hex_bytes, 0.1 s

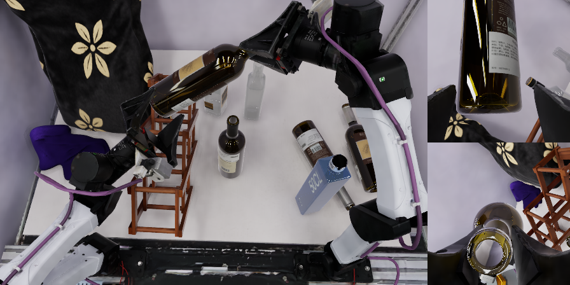R 61 494 453, -75 28 60, 45 88 15, 33. L -112 602 392, 77 -38 51, 52 84 -17, 84. Camera 981, -2 89 45, 100 2 0

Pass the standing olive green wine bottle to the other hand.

800800800800800800FFF7ED8058437F98107FA000
